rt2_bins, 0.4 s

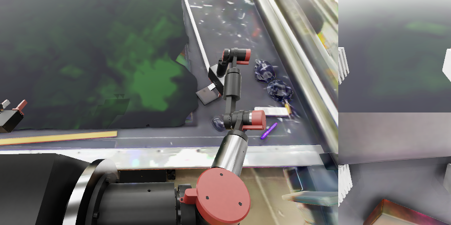R 532 -586 16, 8 -16 -98, 92 40 0, 70. L 397 413 142, 94 2 -33, 0 -100 -5, 70. Camera 36 -297 759, 43 -1 -90, -2 -100 0

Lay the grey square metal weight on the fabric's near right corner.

0 113 134 128 127 129 73 0 128 128 128 128 128 128 0
